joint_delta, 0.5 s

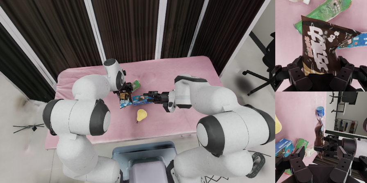R joints 11 -12 -7 -158 96 121 73, 415 -43 232, 29 89 -35, -2 37 93, 70. L joints -13 5 -1 -133 -14 139 -49, 506 104 162, 0 -16 -99, 1 -99 16, 74. Camera -140 29 1135, 56 -1 -83, -7 -100 -3

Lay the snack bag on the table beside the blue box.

R499497501498500501501501 L474476482507532478406500
